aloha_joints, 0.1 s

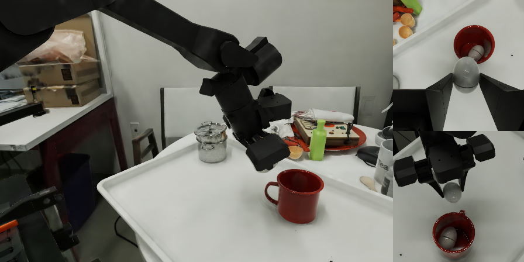R joints -8 142 113 -36 5 22, 565 -93 140, 41 -15 -90, -50 -86 -9, 36. Camera 169 -368 410, 58 71 -39, 75 -65 -6
[-0.137, 2.474, 1.975, -0.634, 0.089, 0.390, 0.41]

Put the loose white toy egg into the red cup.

[-0.188, 2.484, 1.964, -0.503, 0.052, 0.130, 0.35]
